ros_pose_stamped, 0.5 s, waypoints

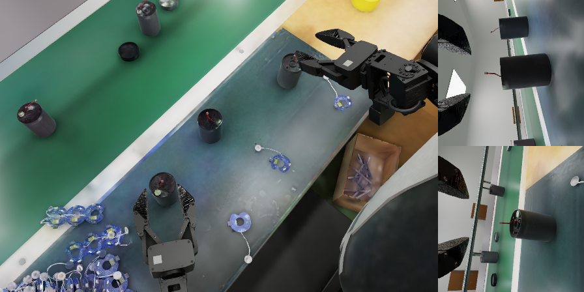R 367 -304 174, 88 -20 -43, 14 98 -16, 59. L 384 154 134, 80 -59 -14, 60 79 12, 59. Camera 175 217 792, 26 -29 -92, -75 -66 0
right_pose: {position: {x: 0.3671, y: -0.3041, z: 0.1742}, orientation: {x: 0.019, y: 0.844, z: -0.104, w: 0.525}}
right_gripper: {position: 0.0593}
left_pose: {position: {x: 0.3840, y: 0.1536, z: 0.1343}, orientation: {x: 0.279, y: 0.701, z: -0.165, w: 0.635}}
left_gripper: {position: 0.0588}

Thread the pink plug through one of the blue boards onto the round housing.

right_pose: {position: {x: 0.3660, y: -0.3024, z: 0.1712}, orientation: {x: 0.031, y: 0.849, z: -0.098, w: 0.518}}
right_gripper: {position: 0.0598}
left_pose: {position: {x: 0.3842, y: 0.1537, z: 0.1342}, orientation: {x: 0.280, y: 0.701, z: -0.165, w: 0.635}}
left_gripper: {position: 0.0599}
